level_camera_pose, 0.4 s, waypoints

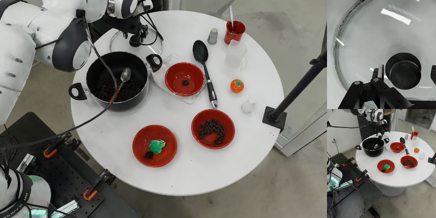R -135 892 810, -1 100 -2, -93 -1 36, 71. Camera 950, 0 89 46, 100 0 0
R466723453499600498407499536071

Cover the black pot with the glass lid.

R467724454500600500406500535070
